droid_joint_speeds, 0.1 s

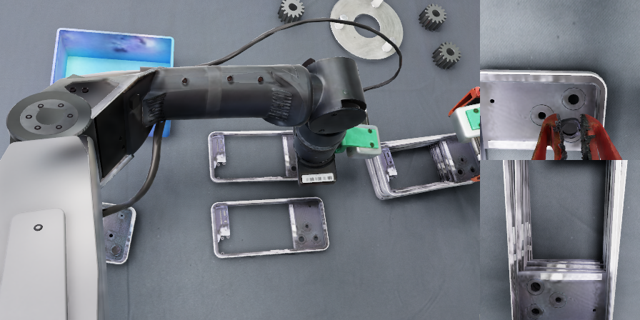R joints 27 125 -60 -9 -74 -30, 373 -263 109, -2 19 -98, 100 9 0, 93. L joints -17 173 -84 26 79 2, 381 -37 31, 1 -18 -98, -100 2 -1, 9. Camera 163 197 696, 31 -19 -93, -9 -98 17

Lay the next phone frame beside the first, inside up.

[0.00, 0.00, 0.00, 0.00, 0.00, 0.00, 0.00, 0.03, 0.06, -0.07, 0.04, 0.00, -0.03, 1.00]
